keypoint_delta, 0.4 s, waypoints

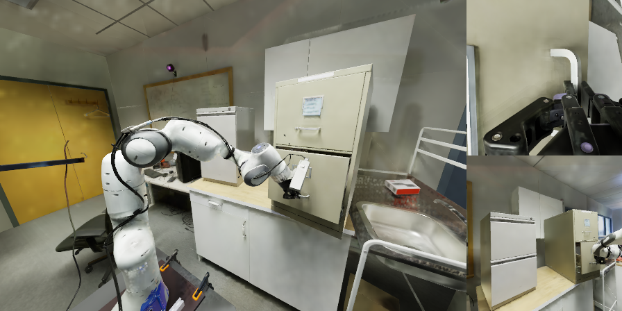R 303 374 649, 60 76 26, -53 61 -59, 12. Camera 595, -1 24 97, 100 3 0

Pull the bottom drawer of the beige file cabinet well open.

R437499431491509491504494506
